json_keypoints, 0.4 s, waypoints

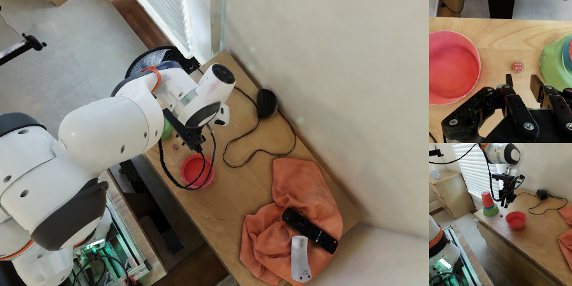R 409 70 69, -51 -7 -86, -11 99 -2, 31. Camera 408 -140 1065, 9 14 -99, 85 -53 0
{"arm": {"points": [470.0, 78.3, 172.0, 411.9, 44.4, 69.3, 406.2, 95.5, 68.6]}}

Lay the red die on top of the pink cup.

{"arm": {"points": [435.6, 74.8, 125.0, 382.4, 42.9, 19.0, 376.5, 94.3, 19.1]}}
